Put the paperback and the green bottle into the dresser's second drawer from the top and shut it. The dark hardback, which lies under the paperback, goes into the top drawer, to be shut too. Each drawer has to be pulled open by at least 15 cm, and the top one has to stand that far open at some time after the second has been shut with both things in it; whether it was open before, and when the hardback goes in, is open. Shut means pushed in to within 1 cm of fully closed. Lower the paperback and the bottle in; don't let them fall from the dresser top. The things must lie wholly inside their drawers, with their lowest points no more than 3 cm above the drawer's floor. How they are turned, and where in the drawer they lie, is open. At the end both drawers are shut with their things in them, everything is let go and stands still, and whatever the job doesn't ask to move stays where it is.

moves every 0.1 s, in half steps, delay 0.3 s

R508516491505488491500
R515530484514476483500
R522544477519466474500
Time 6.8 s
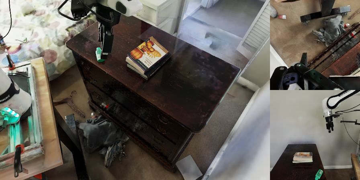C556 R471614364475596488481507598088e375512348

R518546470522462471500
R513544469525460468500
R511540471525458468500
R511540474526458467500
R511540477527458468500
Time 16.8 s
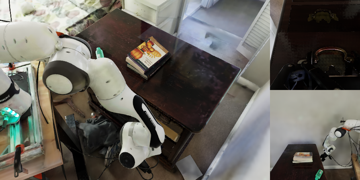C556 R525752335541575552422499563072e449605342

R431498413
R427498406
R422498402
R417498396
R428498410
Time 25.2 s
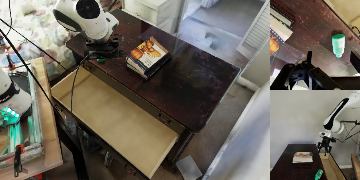C556 R462660417498591542401503490072e390516362

R464520532494484503500
R465518528494486503500
R468516522496486504500
R471514516496488504500
R472512512496490504500
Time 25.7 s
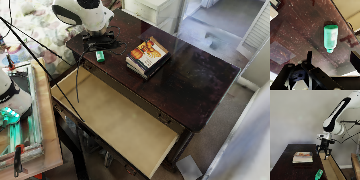C556 R456662426494592539402502479072e391517366

R473512511496492504500
R471512511496492504500
R471512511496492504500
R473510508496492504500
R477510501497494506500
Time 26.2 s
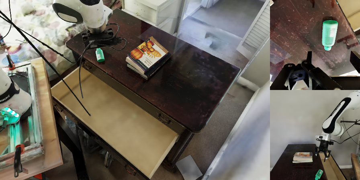C556 R454663430492592538404502474072e391517368

R480508498497496506500
R481508493
R480506492
R480506492
R479506493
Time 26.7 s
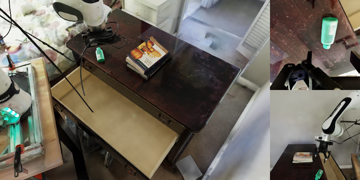C556 R453663432491593537404502472072e391518369

R483504495
R487502493
R491500495
R494498494
R497498497
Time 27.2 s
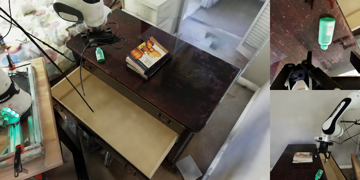C556 R451664431489593536404500470072e392518370

R499496499
R500496500
R500494500
R500494500
R500494500
R499494501
R499496501
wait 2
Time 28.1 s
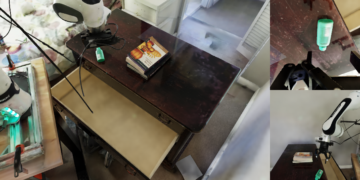C556 R451664431488593535404499471072e392518370

hold
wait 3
R497528509500502500500
R496558518500504500500
R496576524501506499500
R501600528
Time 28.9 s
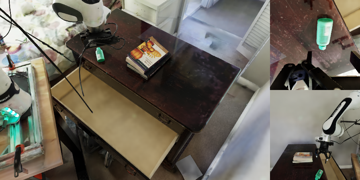C556 R450664431488593536404499471072e392518371

R511614532497504494500
R516608532494504494500
R522600526494502494500
R525592521497502494500
R526582513
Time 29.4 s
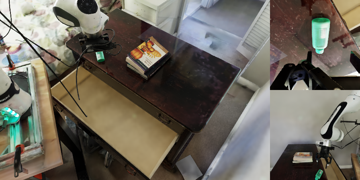C556 R446674434488592538403498474072e395522377

R526576508
R526560505
R523544505
R521532507498500496460
R519524507498500496460
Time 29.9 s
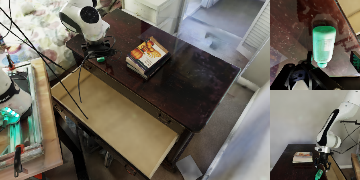C556 R447687436488592537403498475072e401529386

R519522507498500496460
R516522504498500496460
R514522502500500497460
R507518501499500499460
R506516500499500499462
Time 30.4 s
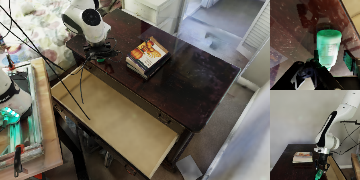C556 R448688437489592537403499475045e403531388

R506518500499500499462
R504518498499500499462
R504518498
R504518498
R504518498
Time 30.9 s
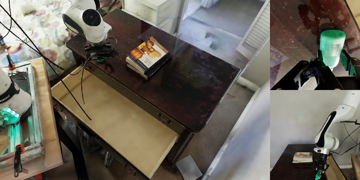C556 R449688437490592537403500475038e404531388

R504518498
R501478493
R498438490
R494398486
R485362481
R473340477
R458332474
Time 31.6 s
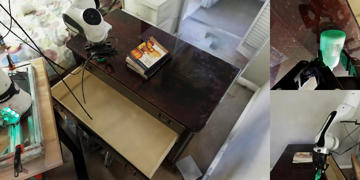C556 R451686437490593536404500474038e401528385

R451372479503502506490
R450418480502502507490
R454460481502502507490
R461486483499502507490
R467494485499500507490
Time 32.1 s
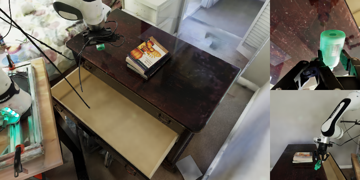C556 R452662436493593537403503474038e392519372

R471494489499500507490
R479490493
R486486498
R493488499
R497492500
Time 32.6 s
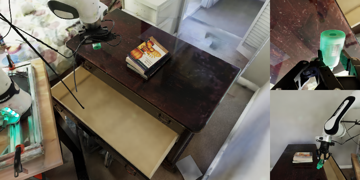C556 R448662434491593536403501475038e389517368

hold
hold
R503504500
R503504500
R503504500
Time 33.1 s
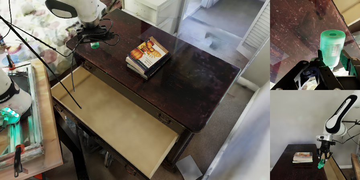C556 R447660434490593537403500475038e387516366

R503504500
R503504500
R503504500
R503504500
R503504500
R505506472501514501490
R508506442503526500490
R510506432504532501490
R511500416506536500490
R510492411508538497490
R509488418508534497490
R508486414510536495490
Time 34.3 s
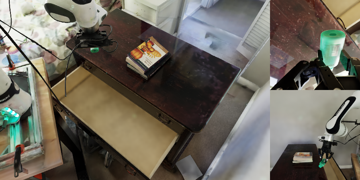C556 R447662427492592537401497486038e388516365

R509486409510538495490
R508486419508534494490
R508488414507536496490
R509490409507538496490
R508492419507534496490
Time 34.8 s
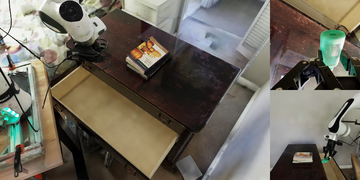C556 R449663410501591542401495512038e386514358

R509502415507536496490
R512510412507538496490
R511512422506534494490
R512528423504534496490
R514544427503534497490
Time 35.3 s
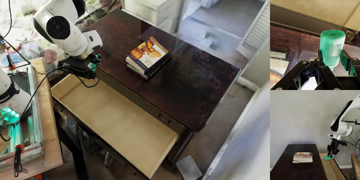C556 R450664397509589544406493532038e384513353

R514556430501532499490
R514578442501528499490
R521592454499526499490
R527604460499524499490
R527588468496518499490
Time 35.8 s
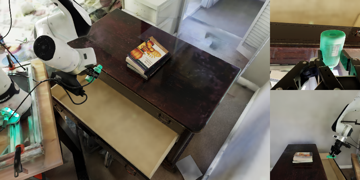C556 R451670385519587545415491553038e388514354

R526594475496514499490
R526598481496512499490
R525606485496512499490
R521590484494510497490
R519598485494510497490e573584586
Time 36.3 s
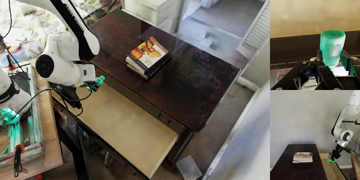C556 R452684381524586544423489563038e402521366

R517602488496510499490e569594590
R518610490496512499490
R514594488493508499490
R515598490493508499490
R514602494494508497490e538608588
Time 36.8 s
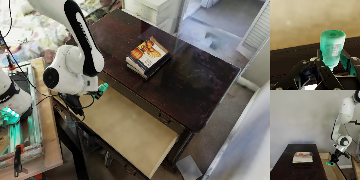C556 R454700381528586543429488570038e415534379

R516610498496510499490e532620591
R508592497494506500490
R513596501493506502490
R521596507494506500490
R527598512496508499490e510608562
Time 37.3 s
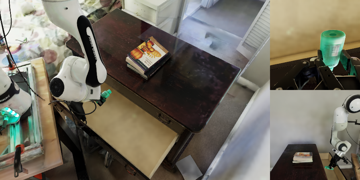C556 R455715381530586542433487573038e422549391

R530604520496506499490e507614562
R528608526
R523604528
R525606529
R528606526
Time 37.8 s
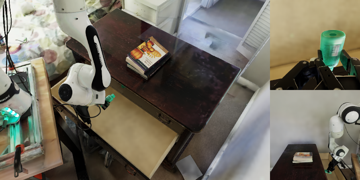C556 R460727384531586541435488575038e425563400

R526598519494504500490
R522594512494504500490
R514586505494506500490
R511578500494506500490
R507564496493506502490
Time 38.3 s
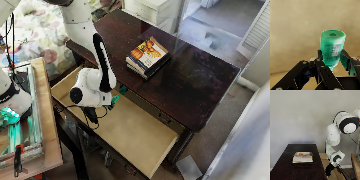C556 R465743391531585542434488574038e426579405

R504556493493506502490
R504548493494506500490
R504542493494508500490
R503540491494508500490
R503538491494508500490
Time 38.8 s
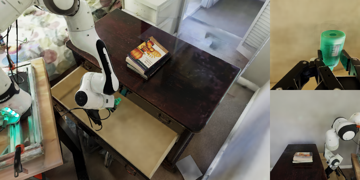C556 R466753393530586542433488573038e426589406

R501538490494506500490
R501538490494506500490
R500534489496508502490
R500528489496508502490
R500522489494508500490
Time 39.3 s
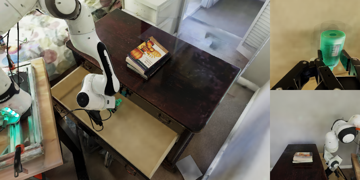C556 R467757394530586542433488573038e426593407

R498518487494508500490
R498514487496508499490
R498514487496508499490
R498512490
R497512492
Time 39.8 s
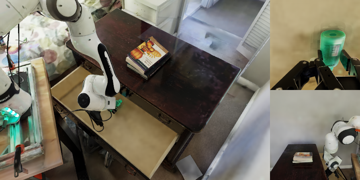C556 R467758394531586541434488574038e426595406

R497510492
R495508490
R495506490
R496506493
R497504494
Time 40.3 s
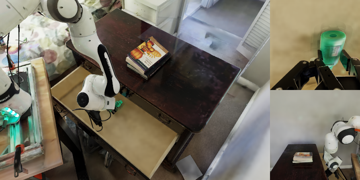C556 R467759394532586539436489576038e427595406

R497504494
R497504494
R497504494
R497504494
R497504494
R497504494
R497504494
R497504494
R497504494499498501522
R497504494499498501522
R497504494499498501522
R499502499501498501516
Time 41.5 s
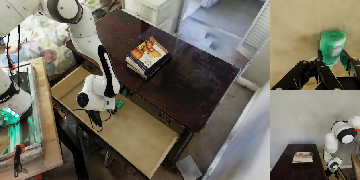C556 R467759393532586539436490576038e427595405

R505494510503498500507
R510488515
R507486515
R505486510
R502486507
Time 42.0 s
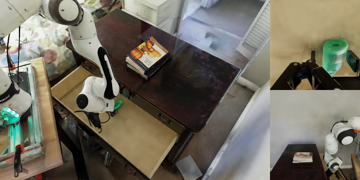C556 R466762391531587538436490576060e427597405

R500488506
R499490504
R496492502
R488446492
R483400483
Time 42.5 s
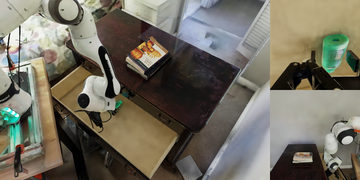C556 R468761393532587539435490575060e427595405

R475362474
R468336470
R461326471500498500500
R455324471500494500500
R461328485499478499528e437340488
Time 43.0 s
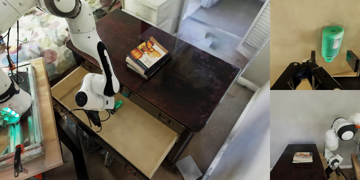C556 R466750389531587539435490575060e427586405

R469332495498464496528e426346482
R482348510496454493526
R488366522496448493517
R495382526493446493508
R501392523491446492500
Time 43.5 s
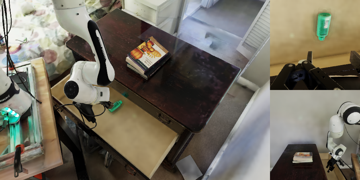C556 R461719383525588541425490566080e419558401

R509396520490446490500
R510396518490444490500e437414456
R513394518490444490500e436416451
R515394519490446490500
R516396524490448490500
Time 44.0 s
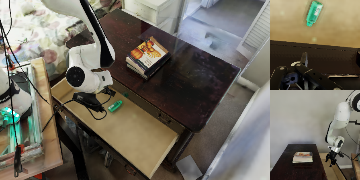C556 R460702387512589544409492540088e410542396

R516396526490448490500
R522398532488450489500
R528400537490450488500
R534404546488452486500
R540408554488452486500
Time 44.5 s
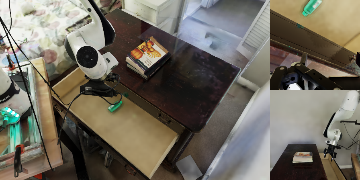C556 R461683389496592540400496500088e400528385

R551416565485452483500
R564420578484454482500
R574434584481458479500e480496506
R580444590478464479500e487508531
R577458581481470479500
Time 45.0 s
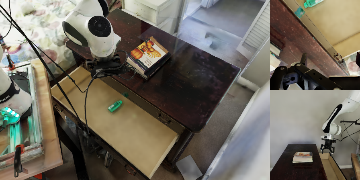C556 R463668397488595530406498467088e393520376

R579470586481476479500
R581482586478478479500
R586492590475478479500
R573498574478484482500
R573504577477484484500
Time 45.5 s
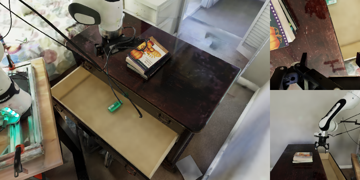C556 R471661409490598520414502449088e390520377

R574506582477484484500
R579502591475482482500
R569502582480486484500
R567504586480486484500e505560579
R569504590480484484500e508564576
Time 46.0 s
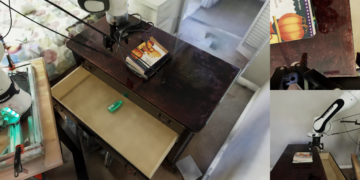C556 R480660420497600508420503440088e390526389

R572502599480482484500
R565502586483486486500
R562506580484488488500
R556508572484488488500
R551508568486490489500
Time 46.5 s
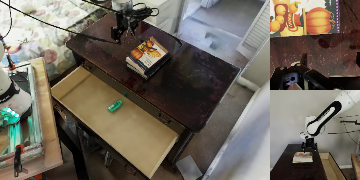C556 R489660432505600498427502432088e390533399

R546506565490490490500
R540506563491492492500
R534506557493494493500
R530506553494494494500
R528506552494494494500
